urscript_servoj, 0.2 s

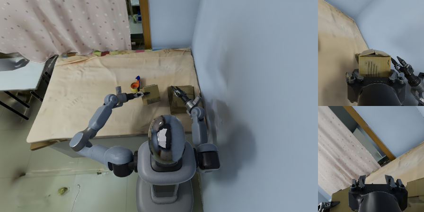R joints -56 83 33 106 51 -37 -8, 608 -116 219, 86 50 -7, 34 -66 -67, 58. L joints 16 -35 21 -86 -102 41 20, 582 105 187, 38 -86 -35, -43 -50 75, 79. Camera -165 28 1300, 49 -1 -87, -5 -100 -1
servoj([-0.9820, 1.4399, 0.5770, 1.8528, 0.8935, -0.6438, -0.1319]) # right
rq_move(111) # right
servoj([0.2784, -0.6142, 0.3738, -1.4937, -1.7813, 0.7164, 0.3430]) # left
rq_move(60) # left

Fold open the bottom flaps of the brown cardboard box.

rq_move(112) # right
servoj([0.1152, -0.6334, 0.5323, -1.4731, -1.9738, 0.7140, 0.1983]) # left
rq_move(92) # left
